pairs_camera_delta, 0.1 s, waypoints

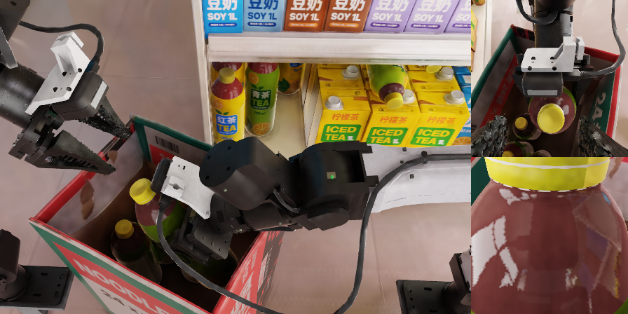R -89 94 597, -78 24 59, 20 -79 58, 69. L -143 -10 485, 74 49 46, -20 81 -55, 51. Camera 925, 0 -60 -80

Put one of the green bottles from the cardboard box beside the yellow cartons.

R: position x=-6 y=-32 z=-38 rotation rx=+0.3 ry=-3.7 rz=+3.0 grip=-41 | L: position x=-10 y=+20 z=+28 rotation rx=-0.7 ry=-6.6 rz=+5.4 grip=+1
